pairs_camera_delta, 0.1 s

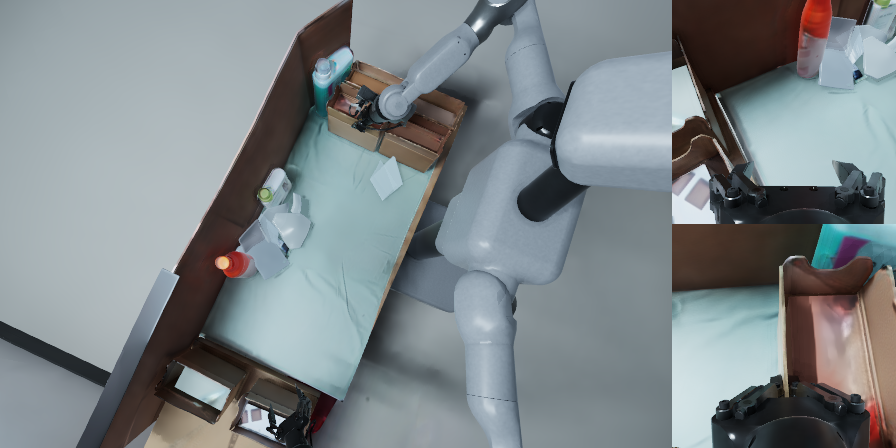R 61 -364 1194, -37 -4 93, 45 -88 14, 3. L -150 492 917, -36 -34 87, 79 -60 9, 87. Camera 1270, 0 -16 -99

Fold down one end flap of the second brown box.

R: position x=-12 y=+21 z=-20 rotation rx=+0.0 ry=-0.5 rz=-0.3 grip=-3 | L: position x=+0 y=+0 z=+0 rotation rx=+0.0 ry=-0.1 rz=+0.0 grip=+1
